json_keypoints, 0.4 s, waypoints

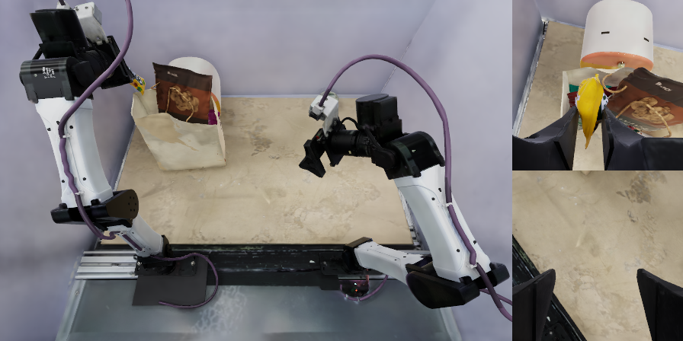R 237 -136 330, 46 65 -60, 81 -58 -1, 87. L 407 349 435, 86 8 -50, 17 -98 13, 22. Camera -108 12 857, 48 0 -88, 0 -100 0
{"right": {"points": [181.4, -214.6, 401.4, 193.7, -105.0, 330.0, 280.5, -167.5, 329.2]}, "left": {"points": [303.6, 339.5, 495.0, 410.5, 328.6, 437.5, 403.4, 370.1, 432.1]}}

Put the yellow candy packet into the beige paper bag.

{"right": {"points": [181.5, -214.9, 401.2, 193.6, -104.9, 330.2, 280.7, -167.6, 329.0]}, "left": {"points": [315.7, 334.6, 478.6, 418.0, 333.2, 413.0, 410.7, 371.2, 412.2]}}
